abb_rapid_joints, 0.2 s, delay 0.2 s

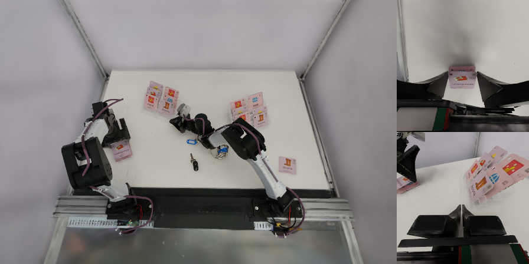R joints 44 140 76 61 -19 -1, 406 161 39, 45 89 -5, 89 -45 2, 0. L joints 18 89 53 -32 -2 -5, 284 403 37, 30 12 -95, 40 -91 1, 78. Camera -179 11 941, 50 2 -87, 2 -100 -1
T_ROB_R: MoveAbsJ [43.6,140.1,76.0,61.2,-19.2,-1.0], vmax, fine, tool0;
T_ROB_R: g_MoveTo 0.0;
T_ROB_L: MoveAbsJ [18.1,89.1,53.1,-31.9,-1.6,-5.2], vmax, fine, tool0;
T_ROB_L: g_MoveTo 77.8;

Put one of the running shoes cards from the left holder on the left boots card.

T_ROB_R: MoveAbsJ [43.9,140.9,76.1,59.0,-19.4,-1.1], vmax, fine, tool0;
T_ROB_L: MoveAbsJ [17.9,89.3,52.9,-32.4,-2.3,-5.2], vmax, fine, tool0;
T_ROB_L: g_MoveTo 72.9;
